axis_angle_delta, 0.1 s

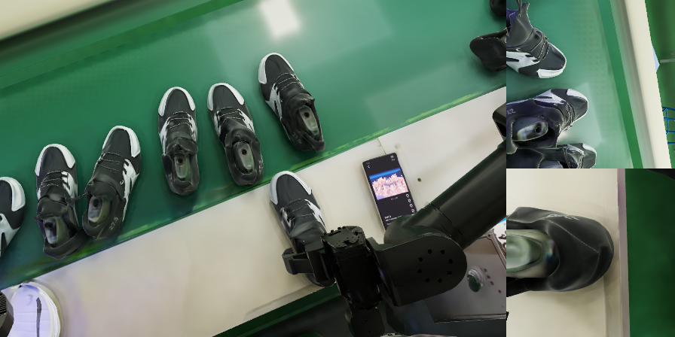R 237 -114 57, 30 -1 -95, 3 100 0, 94. L 373 440 165, 78 -30 -56, -36 -93 0, 94. Camera 207 25 943, 23 -9 -97, -38 -92 0

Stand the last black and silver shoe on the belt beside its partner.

right position: 0.2 -0.1 -1.5; rotation: -0.93 0.36 -0.04 0.2
